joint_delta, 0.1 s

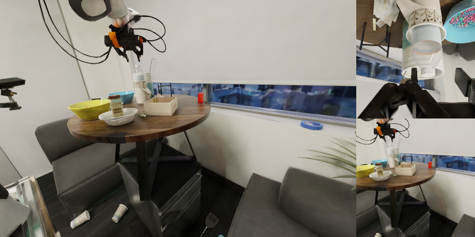R joints 30 -18 -28 -123 32 140 -59, 604 70 261, 53 48 -70, -67 75 1, 56. Camera 152 -548 190, 75 56 -36, 58 -81 -5

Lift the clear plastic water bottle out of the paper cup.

R522566498542529517502499
